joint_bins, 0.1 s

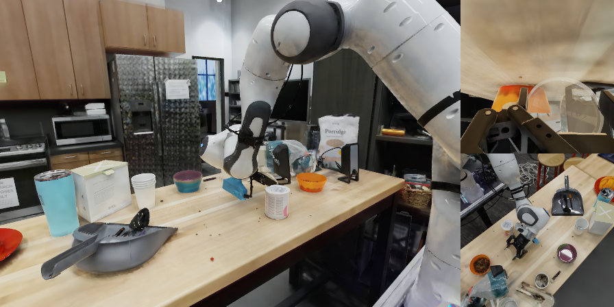R joints 24 39 -24 -109 -47 120 136, 568 -154 36, -14 -81 -57, 99 -17 0, 78. Camera -27 520 385, 76 -60 -24, -63 -78 -2

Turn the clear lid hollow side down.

128 128 128 128 128 128 128 172
